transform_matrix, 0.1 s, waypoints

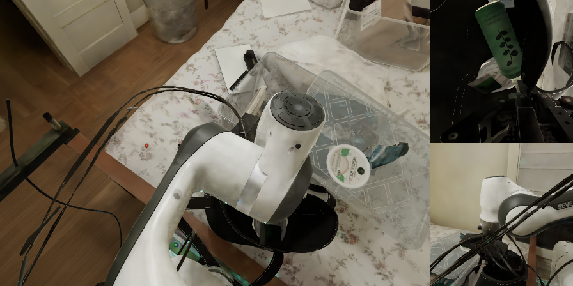R 295 48 364, 3 -4 -100, 100 0 3, 6. Camera 84 53 965, 35 24 -91, 57 -82 0
matrix: 0.001 0.999 0.033 0.295 0.999 0.001 -0.038 0.048 -0.038 0.033 -0.999 0.364; gripper: 0.006

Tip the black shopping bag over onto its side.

matrix: -0.017 0.998 0.062 0.297 0.998 0.013 0.056 0.049 0.055 0.063 -0.996 0.417; gripper: 0.001
